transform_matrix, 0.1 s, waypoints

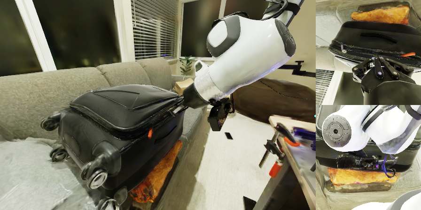R 536 49 359, 70 -19 -69, 17 98 -10, 0. Camera 376 427 579, 45 -79 -42, -88 -48 -2
matrix: -0.697 0.173 0.696 0.536 0.051 0.980 -0.193 0.049 -0.716 -0.099 -0.691 0.359; gripper: 0.000

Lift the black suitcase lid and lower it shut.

matrix: -0.697 0.169 0.697 0.531 0.049 0.981 -0.189 0.050 -0.716 -0.098 -0.692 0.354
